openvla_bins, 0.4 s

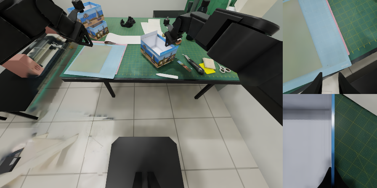R 175 -340 620, -22 16 96, 84 -46 28, 2. L -243 -233 412, 24 7 97, 88 41 -24, 22. Base. Camera 438, 0 -51 -86

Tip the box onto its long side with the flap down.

132 128 129 127 128 130 0 128 126 126 129 128 128 56 128 128 128
